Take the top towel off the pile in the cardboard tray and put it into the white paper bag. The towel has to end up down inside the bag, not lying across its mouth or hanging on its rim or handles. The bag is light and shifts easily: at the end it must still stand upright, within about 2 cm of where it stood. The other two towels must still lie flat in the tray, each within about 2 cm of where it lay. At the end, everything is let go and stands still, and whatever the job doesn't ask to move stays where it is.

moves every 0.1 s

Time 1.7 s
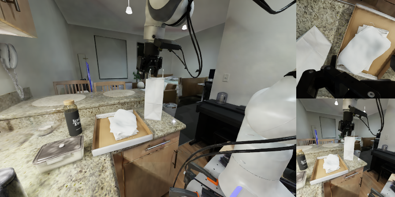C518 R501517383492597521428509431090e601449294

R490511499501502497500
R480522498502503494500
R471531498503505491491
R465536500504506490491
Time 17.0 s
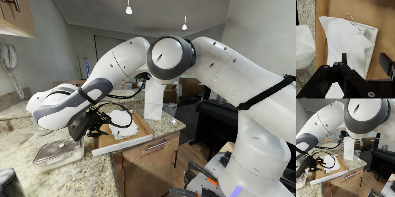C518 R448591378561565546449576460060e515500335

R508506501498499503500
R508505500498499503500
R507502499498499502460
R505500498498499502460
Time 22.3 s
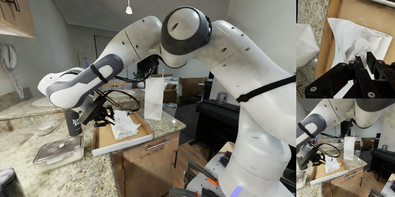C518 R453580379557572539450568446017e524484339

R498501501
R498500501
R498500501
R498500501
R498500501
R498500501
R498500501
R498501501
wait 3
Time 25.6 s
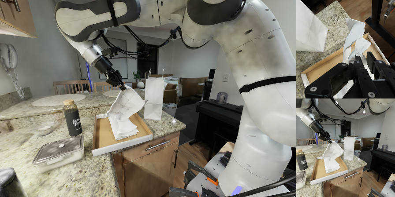C518 R469527383559578519500524403017e540467339

R516451504484479492490
R515451506485479491490
R515451508485479491490
R515445509489478490490
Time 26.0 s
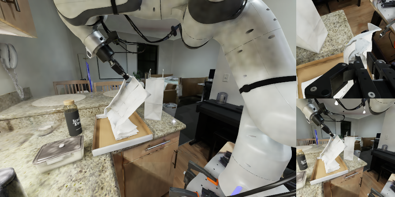C518 R474513383563576518521506402017e540466339

R515440510493477489490
R514436511496476489490
R514434510497475488490
R516432511498475488490
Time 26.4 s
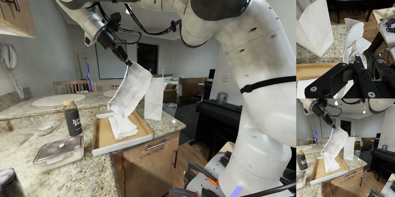C518 R478496386565570529543497410017e540466336

R518430511498475488490
R519430513498475488490
R521430513499475488490
R523430515499475487490
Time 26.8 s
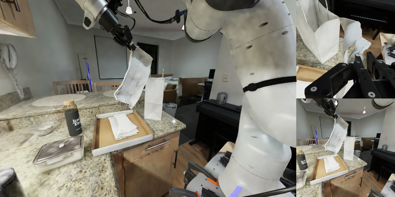C518 R482477389564564543563488423017e543462331

R525431515499475487490
R528430518500476487490
R529429521501477488490
R533428525502479489490
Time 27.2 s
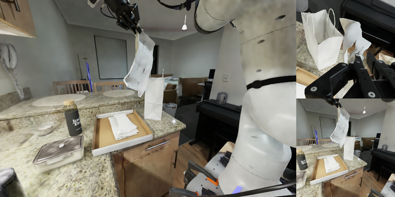C518 R489457393559560554576479439017e549457328

R536427528502480489490
R538428531502481489490
R539429532503481489490
R539432537503481489490
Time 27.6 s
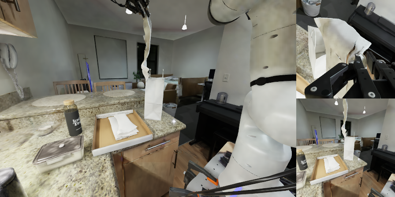C518 R499437401552557563585473454017e557453326

R540435541503481488490
R538443547503482488490
R536450552504484489490
R529464552504488493490
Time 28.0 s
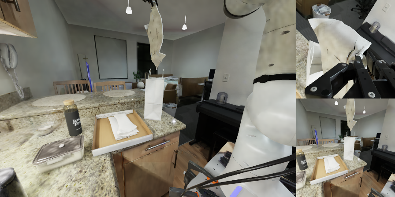C518 R509420414545553572589467468017e565450325

R522476551504492496490
R515485542504494498490
R511491542504495500490
R509493544504495501490
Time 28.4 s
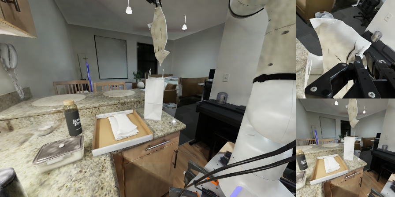C518 R515415428543550575590467471017e567449327

R508495541504496501490
R508498544504496501490
R506501547503496501490
R504502544503496501490
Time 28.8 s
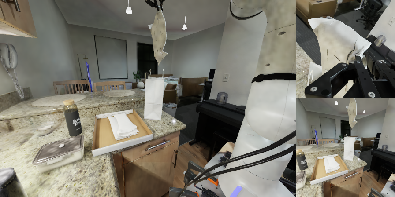C518 R518414440540549578591470471017e568450330

R503503543503496501490
R502502539503496501490
R501501534502496501490
R501500529502497501490
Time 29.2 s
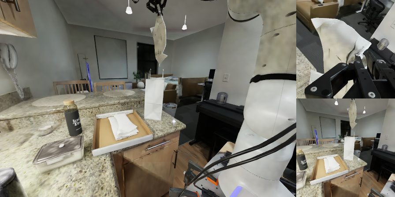C518 R519415450539547579592472471017e568450333

R499499525502497501490
R498498522502496501490
R498498519501496501490
R498498517501496501490
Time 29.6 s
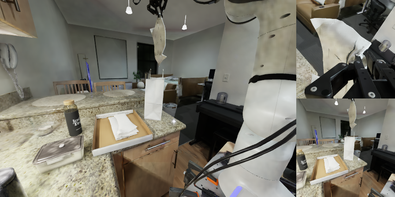C518 R520416455538547580592474472017e567451335

R499498517501497500490
R498498517501497500490
R498498517501497500490
R497498515501497500490
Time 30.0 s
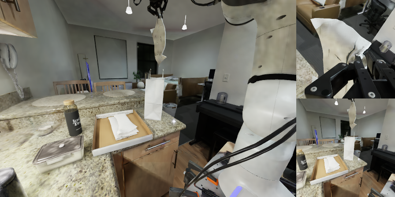C518 R520416458538547580592474472017e567452337

R497498512501497500490
R497498509501497500490
R497498507501497500490
R498498507501497500490
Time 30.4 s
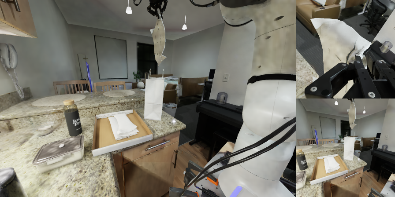C518 R520416459537546580592474472017e566452337

R498498507500497500490
R499499505
R499499503
R498500502
